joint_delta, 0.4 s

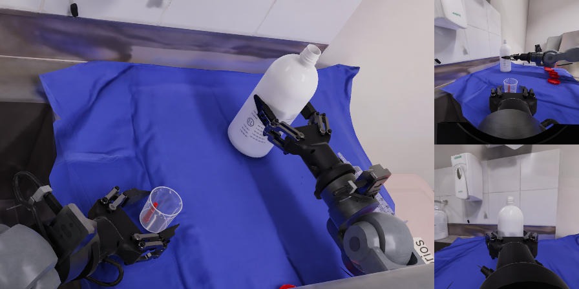R joints 100 -48 -138 89 44 12 -18, 571 -442 111, 98 17 -1, 17 -98 1, 87. L joints 46 -69 24 -97 -17 15 13, 406 -199 31, 41 -87 -26, -91 -42 0, 65. Camera 4 213 702, 51 -55 -66, -34 -84 43

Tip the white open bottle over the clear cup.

R492501505505503500500502 L499502499498499501501504
